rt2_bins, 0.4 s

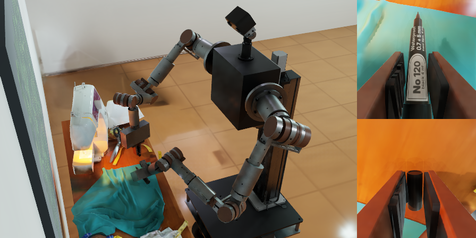R 557 -134 34, -1 3 -100, -92 -38 -1, 13. L 583 40 40, 12 -70 -71, -98 -18 0, 18. Base. Camera 934 1397 1297, -30 -77 -56, -93 36 0

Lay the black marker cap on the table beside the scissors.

0 128 128 125 128 128 128 255 128 128 124 128 128 128 255 128 128 128
